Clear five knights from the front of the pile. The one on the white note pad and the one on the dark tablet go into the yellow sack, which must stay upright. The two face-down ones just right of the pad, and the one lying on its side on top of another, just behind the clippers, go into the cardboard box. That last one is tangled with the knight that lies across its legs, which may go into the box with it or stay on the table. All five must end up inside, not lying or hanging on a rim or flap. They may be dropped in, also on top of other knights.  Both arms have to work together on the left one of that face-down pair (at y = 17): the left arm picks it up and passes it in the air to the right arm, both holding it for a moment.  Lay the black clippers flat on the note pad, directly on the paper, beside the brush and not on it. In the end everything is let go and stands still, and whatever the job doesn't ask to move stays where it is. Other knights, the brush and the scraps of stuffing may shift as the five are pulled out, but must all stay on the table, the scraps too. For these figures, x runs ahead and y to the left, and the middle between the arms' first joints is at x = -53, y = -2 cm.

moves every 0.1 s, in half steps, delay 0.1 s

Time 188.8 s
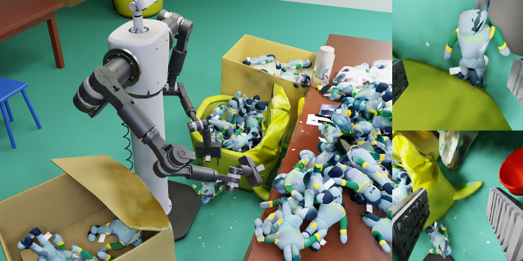C534 R577820627549559564536553423046e471743546 L521875707513599498403513520080e469786782

L492526507e506500511
L496514506
L498512505
L495518504499500503500
L493520505
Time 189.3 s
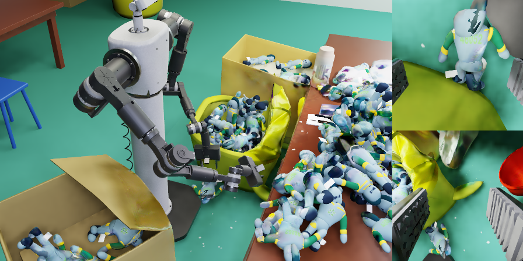C534 R577820627549559564536553423046e471743546 L519880709512599498403512519080e470786783

L498516505
L497514503
L495514504
L495512504498498501500
L497510503
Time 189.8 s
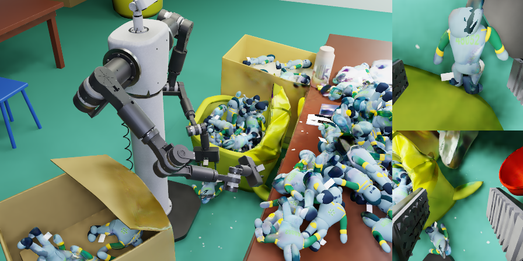C534 R577820627549559564536553423046e471743546 L518884709511599497403512519080e469786783

L497510503
L497510503
L497510503
L499508503
L499506503
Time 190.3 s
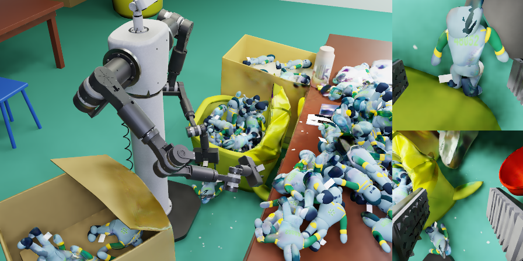C534 R577820627549559564536553423046e471743546 L517886710511599497402511519080e469786783

L498506501
L498506501
L499504503
L499504503
L498506501
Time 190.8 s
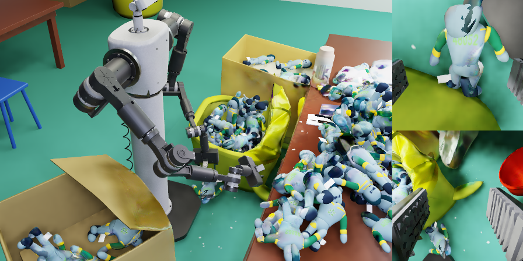C534 R577820627549559564536553423046e471743546 L517888710511599497402512519080e469786783

L498506501
L499504503
L499504503
L498504501
L498506501
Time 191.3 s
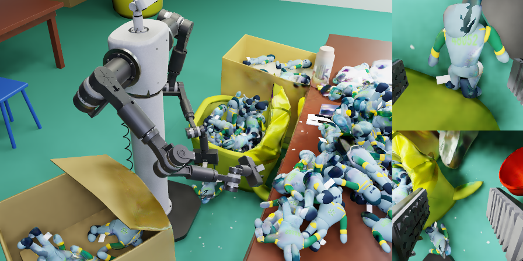C534 R577820627549559564536553423046e471743546 L516889711511599497402512519080e469786783

L499506503
L498504501
hold
hold
hold
